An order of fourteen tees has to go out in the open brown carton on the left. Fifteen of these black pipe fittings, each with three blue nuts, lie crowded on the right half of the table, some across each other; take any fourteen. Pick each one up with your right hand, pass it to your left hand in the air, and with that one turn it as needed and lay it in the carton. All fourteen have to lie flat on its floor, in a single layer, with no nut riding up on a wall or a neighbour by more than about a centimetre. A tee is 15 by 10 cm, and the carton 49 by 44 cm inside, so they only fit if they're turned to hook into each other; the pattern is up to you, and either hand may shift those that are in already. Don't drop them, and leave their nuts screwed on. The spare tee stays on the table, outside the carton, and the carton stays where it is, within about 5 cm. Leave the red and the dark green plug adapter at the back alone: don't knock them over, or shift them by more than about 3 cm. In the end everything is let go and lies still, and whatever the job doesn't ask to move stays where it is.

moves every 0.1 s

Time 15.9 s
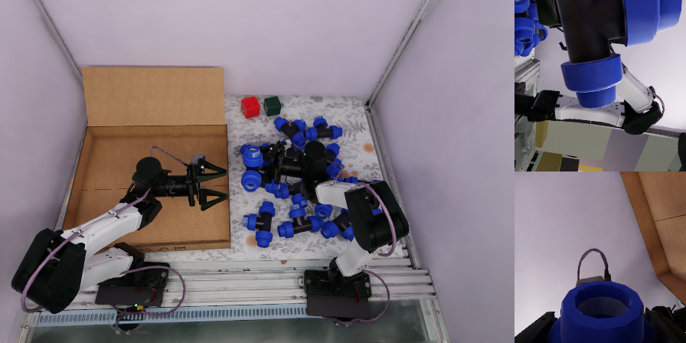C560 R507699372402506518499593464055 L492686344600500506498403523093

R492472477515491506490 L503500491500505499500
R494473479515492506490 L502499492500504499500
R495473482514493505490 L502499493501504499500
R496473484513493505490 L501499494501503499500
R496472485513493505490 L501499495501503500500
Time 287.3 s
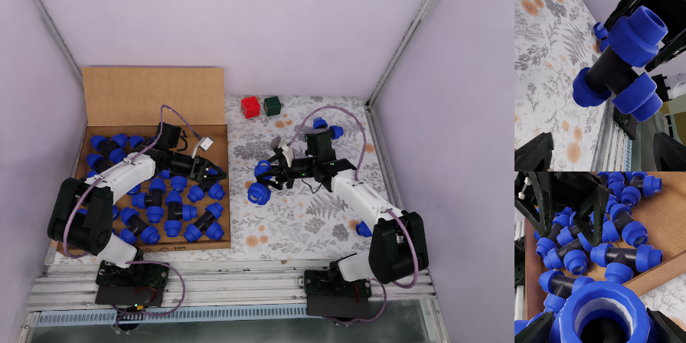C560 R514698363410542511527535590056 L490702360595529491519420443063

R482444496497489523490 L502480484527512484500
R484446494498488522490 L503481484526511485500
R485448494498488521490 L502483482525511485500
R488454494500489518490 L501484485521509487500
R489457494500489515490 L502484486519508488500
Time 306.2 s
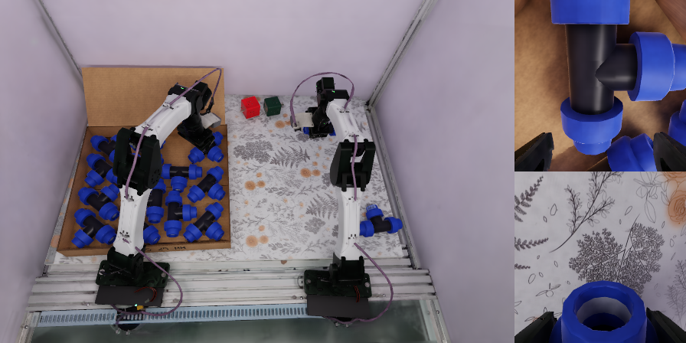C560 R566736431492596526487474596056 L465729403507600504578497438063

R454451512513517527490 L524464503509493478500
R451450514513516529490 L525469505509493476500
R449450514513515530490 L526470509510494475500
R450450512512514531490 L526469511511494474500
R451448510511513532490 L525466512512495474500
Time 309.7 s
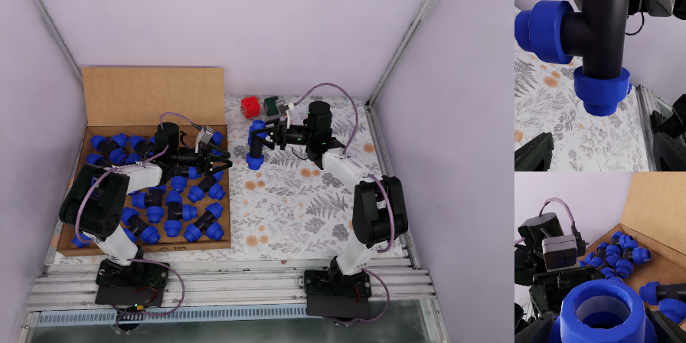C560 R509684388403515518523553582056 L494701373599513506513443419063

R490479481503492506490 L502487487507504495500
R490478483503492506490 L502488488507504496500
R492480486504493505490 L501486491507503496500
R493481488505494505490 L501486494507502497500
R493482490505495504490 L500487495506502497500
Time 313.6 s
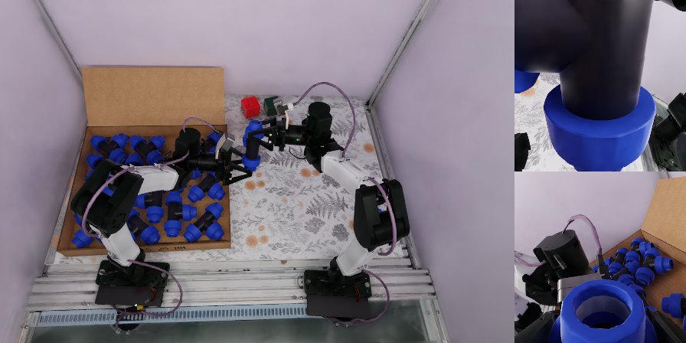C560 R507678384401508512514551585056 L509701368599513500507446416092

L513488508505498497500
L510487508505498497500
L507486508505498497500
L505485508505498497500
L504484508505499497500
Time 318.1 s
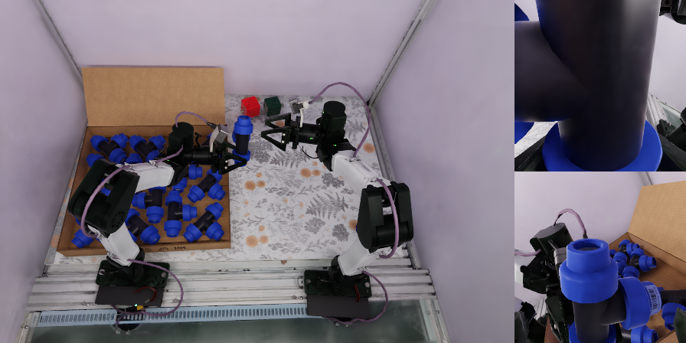C560 R518678388402509519521551583092 L504698375599512508513449415055

R537500510499511498500 L486510533495492510490
R536503514498512498500 L488512537495490512490
R535504516498513498500 L488517537494488513490
R538505519498516498500 L486524537492487515490
R540505521498518497500 L485531536490487516490
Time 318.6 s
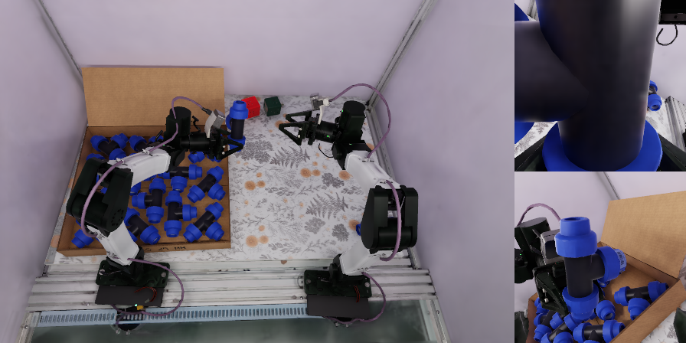C560 R532679395407511534535551579093 L500696387596521520528452417055

R538505520498517497500 L485533535490488516490
R540504519498518497500 L482534533490488517490
R541504519498518497500 L480534531490488518490
R540503518498518497500 L480532527490489518490
R537502515498516497500 L476534527490489520490
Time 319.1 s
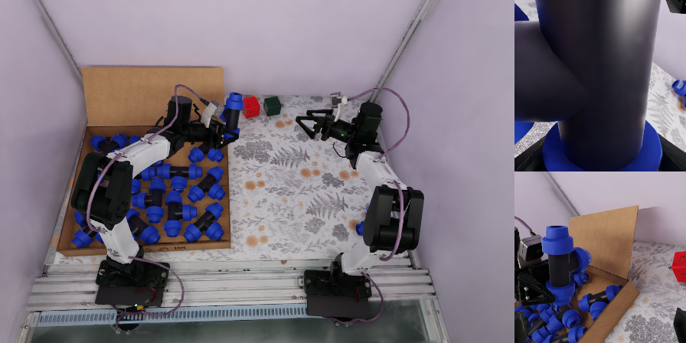C560 R547681403417514553552551568093 L495701398587538531547454425055

R532502513498514498500 L471537527489489522490
R521500507499510498500 L466539525488489525490
R512498504500506499500 L462541522487490526490
R505498501500503499500 L460541514486491527490
R503497499 L459541509485493528490
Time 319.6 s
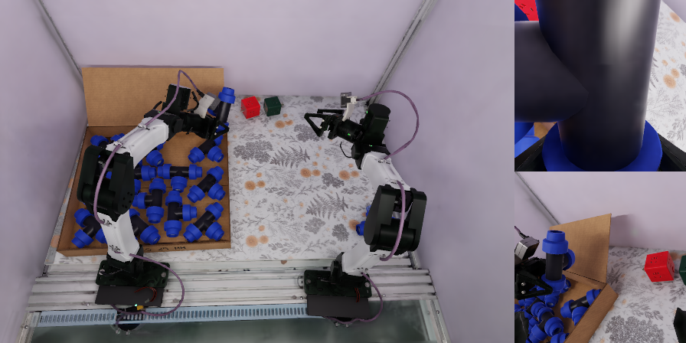C560 R554682406422516561559551562093 L485706408570560538567464435055

R502497499 L457540502484495528490
R502497499 L455539499484496529490
R501497498 L453537493483497529490
R501497498 L452536489482498529490
R501496498 L452534485482500528490
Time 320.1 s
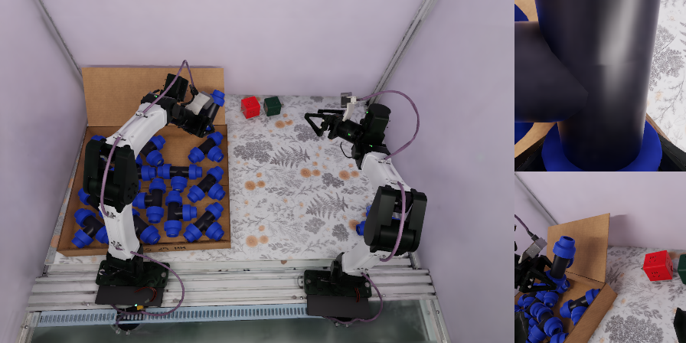C560 R554682406423516561560551562093 L471712411547582534579479442055

R500497499 L451532482481501528490
L450530478480502527490
L450528475479503527490
L452526473479504525490
L456524472479504523490
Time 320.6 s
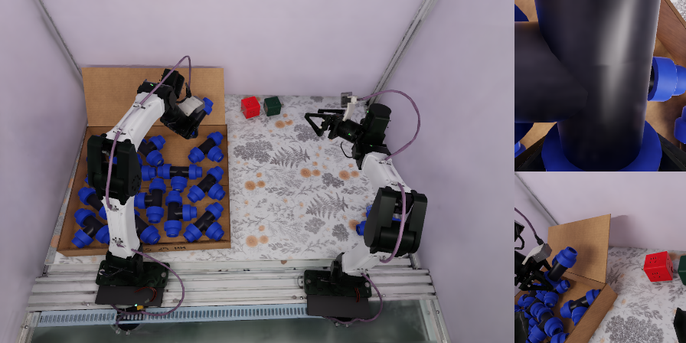C560 R554681405423516561560551562093 L458716408524594523581493442055

L462523473480504520490
L472520477484503515490
L476520479485502512490
L479519480486502510490
L480520482486501510490
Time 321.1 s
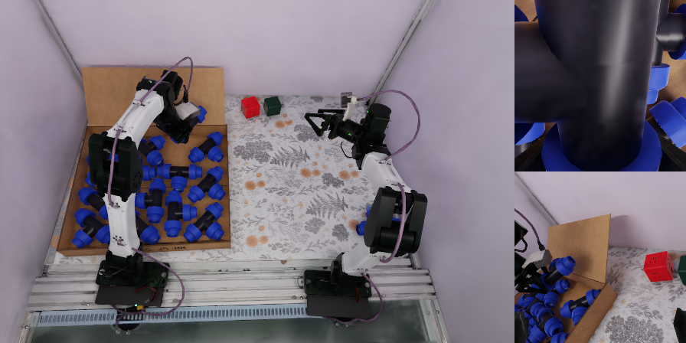C560 R554681405423516561560551562093 L449718404509599513579501439055

L480520483486501509490
L482519484487501508490
L482518484487501508490
L482517484487501508490
L484516484488501507490
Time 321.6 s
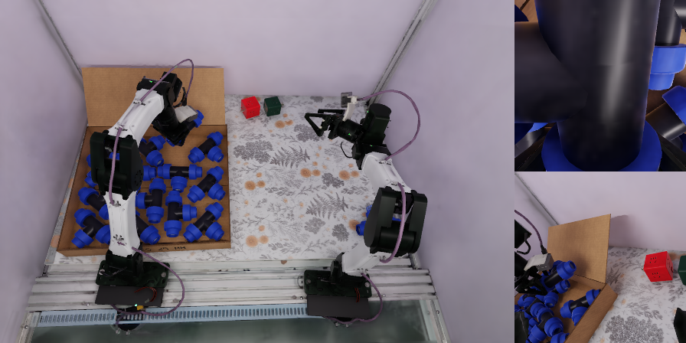C560 R554681405423516561560551562093 L446721403503600509578503437055

L487515485488500506490
L489514485489500505490
L490514486489499504490
L491514486490499503490
L492513486490499503490
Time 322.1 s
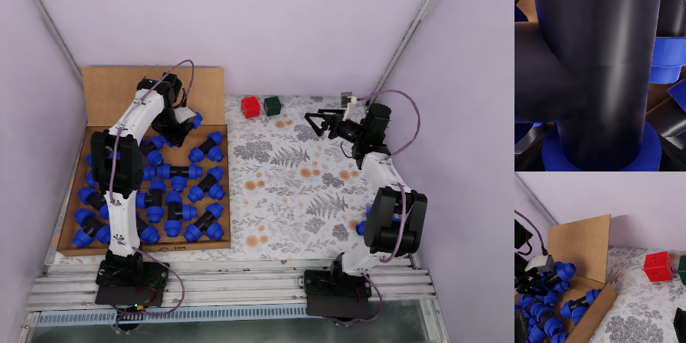C560 R554681405423516561560551562093 L445722402501600506577503437055

L492512487491499503490
L494508489493499502490
L497503493496500501490
L499499496
L500498499
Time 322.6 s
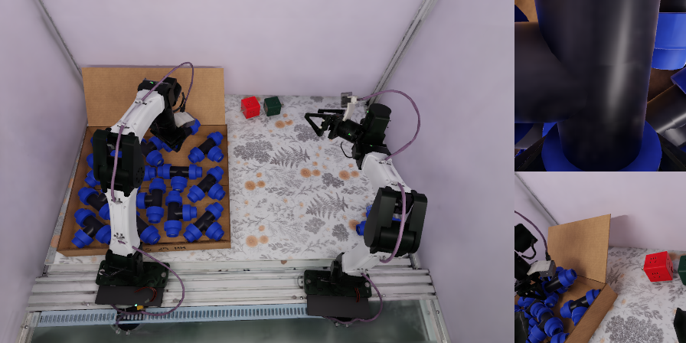C560 R554681405423516561560551562093 L443725399499600500578501437055

hold
L501498501
L501498501
L501498501
L501499501
L501498501
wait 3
L501506502
L501513504501501500490
L501521503
L501529502
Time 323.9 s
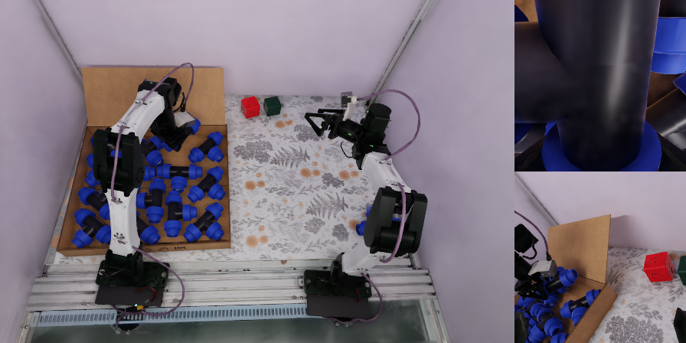C560 R554681405423516562560551562093 L443725400499600501577501437055

L500535499
L500535500
L501534502
L501532502
L501530501
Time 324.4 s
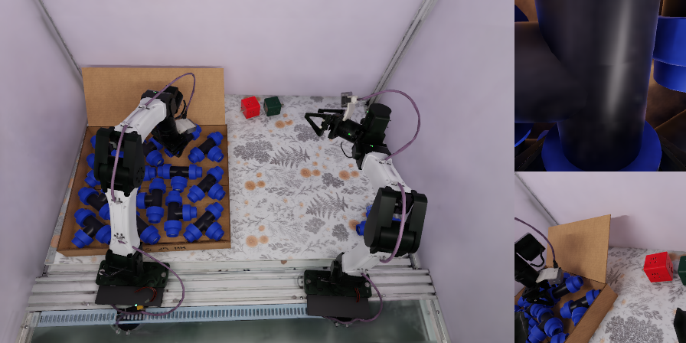C560 R554681405423516562560551562093 L443734400499600501577502436055

L500526500
L500523499
L500522498
L500524497
L500525496
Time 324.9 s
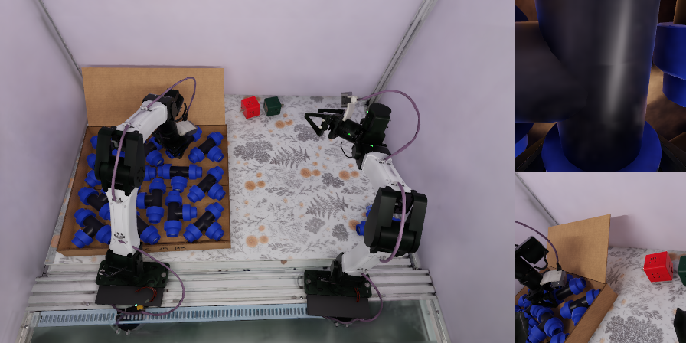C560 R554681406423516561560551562093 L443737401499600503577502436055

L500526496
L500523496
L499520495
L500516496
L500515495
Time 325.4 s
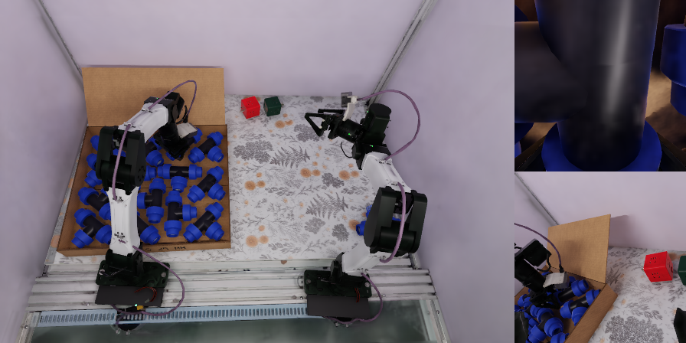C560 R554681406423516561560551562093 L443740401499600502577502436055

L500514495
L500514495
L499513495
L500509496
L500504498
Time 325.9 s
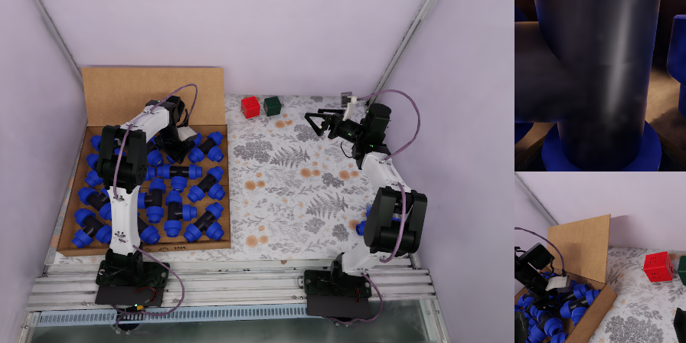C560 R554681406423516562560551562093 L443744399499600500577501436055

hold
hold
hold
hold
L500499499500500501514
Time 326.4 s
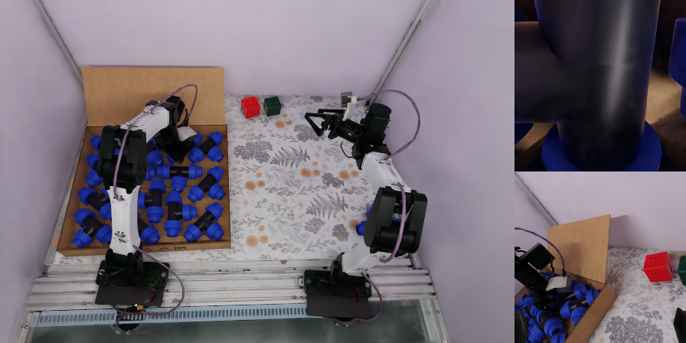C560 R554681406423516562560551562093 L443744400499600500577501436055

L500499499500500501508
L500499499500500500507
hold
hold
hold
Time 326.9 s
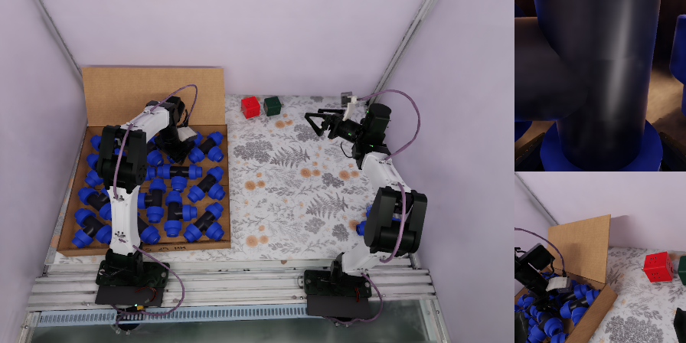C560 R554681406423516562560551562093 L443744399498600500577501436063

hold
L501487500
L501476500
L501461500
L501446502
L501436501
L501432498
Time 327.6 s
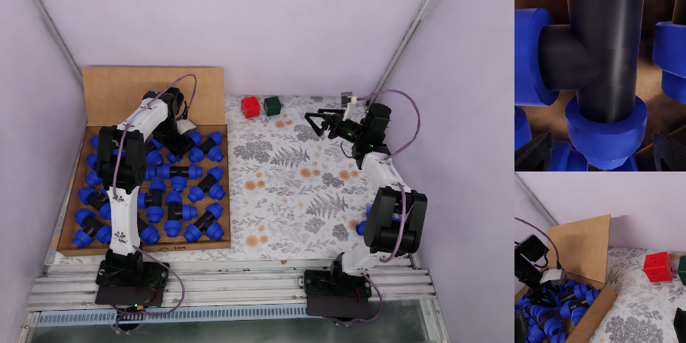C560 R554681406423516562560551562093 L443734401499600501577502436063

L500448495
L499466493
L498482491
L499488493
L500488497
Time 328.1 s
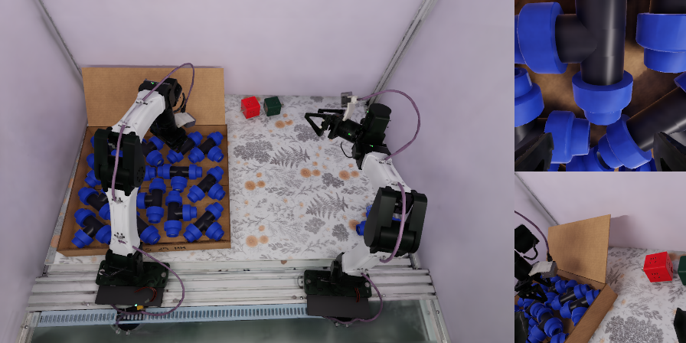C560 R554681406423516562560551562093 L443726399498600499577501436063

L501488500
L501489502
L501492502
L501496502
hold
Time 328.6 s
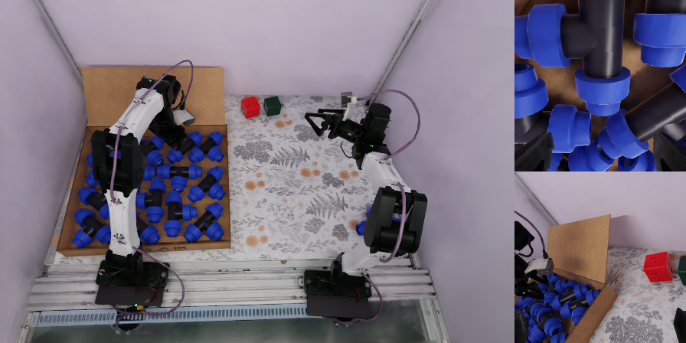C560 R554681406423516562560551562093 L443722400499600501577502436063

L500502501
L500503501
L501503501
L501503501
L501503501
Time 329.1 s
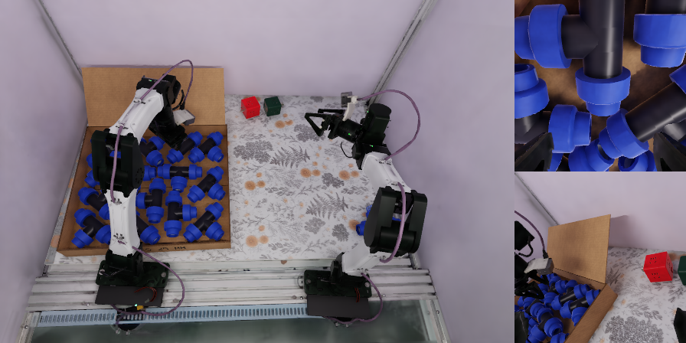C560 R554681406423516562560551562093 L443722400499600501577502436063

L500503501
L500503500
L500502500
L501503500
L501503499
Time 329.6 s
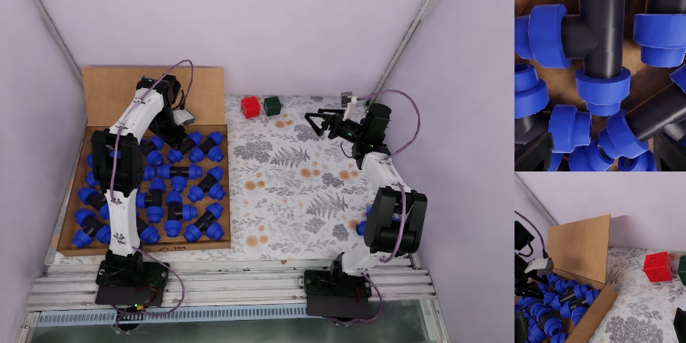C560 R554681406423516562560551562093 L443722400499600501577502436063

L500502499
L500502499
L500502499
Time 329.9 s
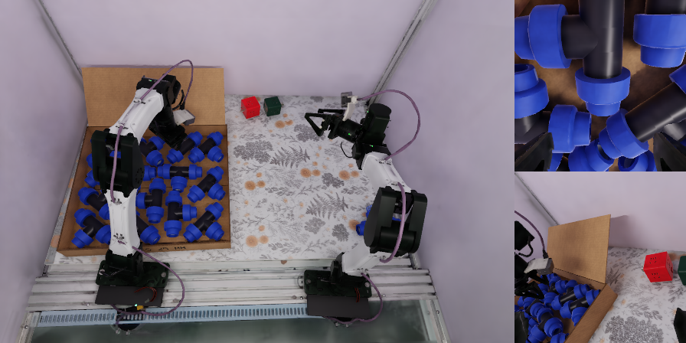C560 R554681406423516562560551562093 L443722400499600501577502436063

L500502499
L500502499
L500502500
L500502500
L500502500
L500502500
done
